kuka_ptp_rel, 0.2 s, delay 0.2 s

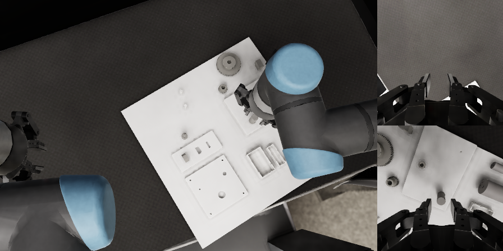R joints -186 -85 127 -132 -90 48, 440 -161 82, 0 0 -100, -81 -59 0, 32. L joints -193 -93 111 -108 -90 -81, 469 280 224, 0 0 -100, 93 -37 0, 28. Camera 317 44 833, 19 -7 -98, -32 -95 0

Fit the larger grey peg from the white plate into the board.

R: PTP_REL {A1 -0.01, A2 0.41, A3 0.34, A4 -0.74, A5 0.00, A6 -0.01}
R: GRIP(32.3)
L: GRIP(27.7)
